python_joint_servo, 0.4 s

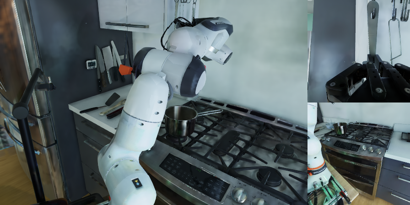R joints 1 18 33 -83 107 103 72, 527 -522 571, 88 23 41, 25 -97 0, 11. Camera -466 156 645, 80 -44 -41, -48 -88 0
arm.servo_j([0.014, 0.322, 0.579, -1.444, 1.873, 1.798, 1.251])
arm.gripper.move(0.011)

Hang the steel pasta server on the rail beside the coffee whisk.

arm.servo_j([0.012, 0.318, 0.572, -1.447, 1.843, 1.803, 1.264])
arm.gripper.move(0.000)
